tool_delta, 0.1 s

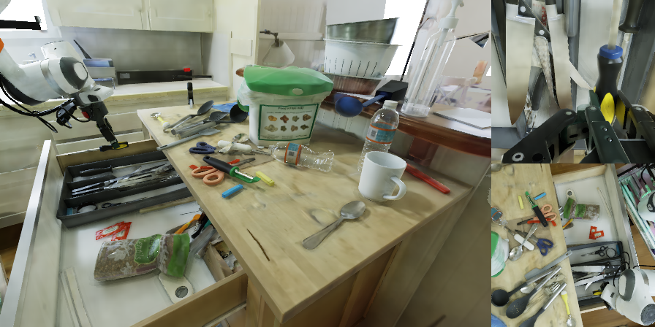R -466 379 821, 24 96 13, -50 0 87, 22. Camera 330, 2 47 88, 100 -4 0

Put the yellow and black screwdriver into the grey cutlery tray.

R510506536500499500478
